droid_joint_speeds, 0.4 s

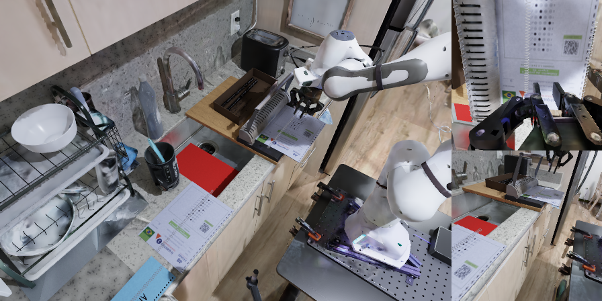R joints 15 -30 -41 -150 -21 135 -102, 404 -177 327, 19 1 -98, -98 -3 -19, 24. Camera 157 654 1074, 38 -52 -77, -81 -59 0

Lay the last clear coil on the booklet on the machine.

[0.02, -0.01, -0.02, 0.00, -0.02, 0.00, 0.01, 0.74]
